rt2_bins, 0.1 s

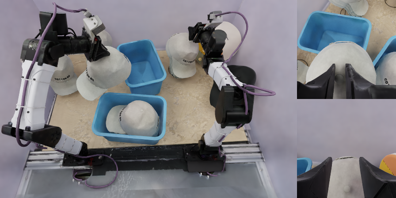R 537 -276 357, 97 20 15, 22 -97 -13, 46. L 323 125 426, 49 -76 -43, -86 -48 -14, 16. Camera -171 -28 893, 50 -1 -87, -4 -100 -1

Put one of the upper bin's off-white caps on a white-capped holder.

0 128 128 128 128 128 128 125 138 135 127 125 126 136 255
